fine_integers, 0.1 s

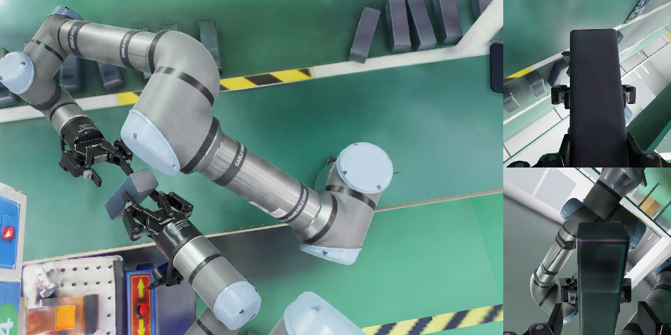R 463 -8 216, -91 37 21, -41 -69 -60, 71. L 390 3 252, 91 -32 -25, 41 69 60, 50. Camera 107 63 1045, 12 -25 -96, -90 -44 0
46334,-808,21624,-15882,-2188,17170,7053,38960,270,25218,8784,16037,2300,4984

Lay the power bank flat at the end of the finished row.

46345,-800,21639,-15881,-2207,17154,7001,39029,190,25486,8789,16005,2283,1017
